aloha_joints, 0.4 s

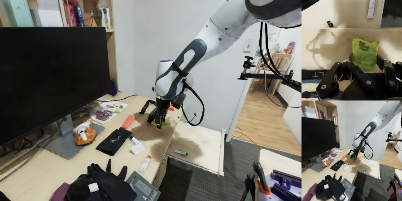R joints -31 45 10 -105 -13 148 -23, 589 -224 50, -2 1 -100, -20 98 1, 61. Camera 267 386 550, 48 -74 -46, -82 -57 5
[-0.544, 0.781, 0.182, -1.829, -0.234, 2.588, -0.396, 0.69]

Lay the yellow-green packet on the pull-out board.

[-0.622, 0.675, 0.173, -2.033, -0.246, 2.709, -0.448, 0.24]
